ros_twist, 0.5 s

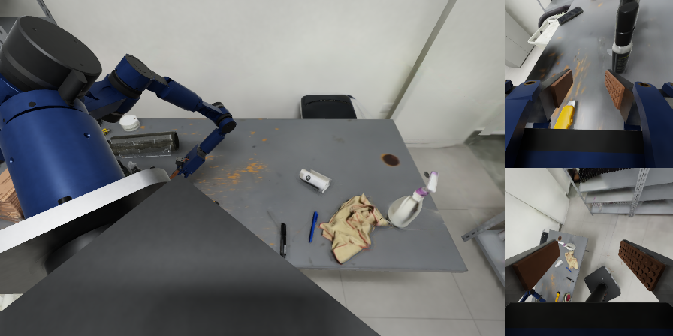R 254 -503 769, 59 2 -81, -51 -76 -39, 75. L 213 647 89, -69 36 -63, 62 74 -26, 46. Base. Head 40 51. Camera 6 39 871, 47 41 -78, 65 -76 -1

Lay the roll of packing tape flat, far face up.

right_twist: {linear: {x: 0.000, y: 0.000, z: 0.000}, angular: {x: 0.00, y: 0.00, z: 0.00}}
right_gripper: {position: 0.075}
left_twist: {linear: {x: -0.087, y: -0.174, z: -0.023}, angular: {x: -0.98, y: 0.30, z: -0.06}}
left_gripper: {position: 0.047}
cmd_vel: {linear: {x: 0.000, y: 0.000}, angular: {z: 0.000}}
head: {pan: 0.00, tilt: 0.00}
